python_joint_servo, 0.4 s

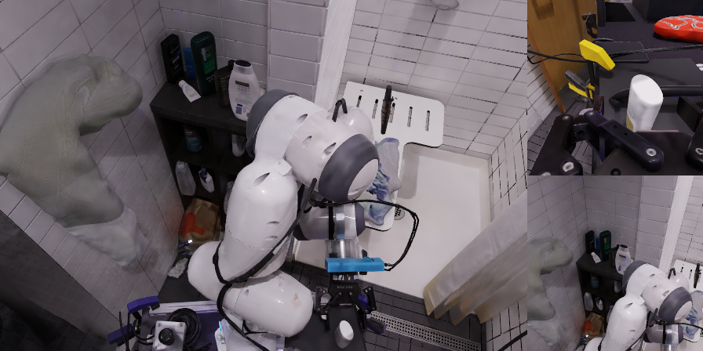R joints -34 13 -20 -158 -44 111 -10, -37 -233 70, -91 8 -41, 9 100 0, 85. Camera -264 -2 1054, 59 -6 -80, -11 -99 0
arm.servo_j([-0.594, 0.224, -0.342, -2.756, -0.764, 1.929, -0.183])
arm.gripper.move(0.085)

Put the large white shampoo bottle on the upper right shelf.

arm.servo_j([-0.485, 0.066, -0.247, -2.742, -0.698, 1.749, -0.239])
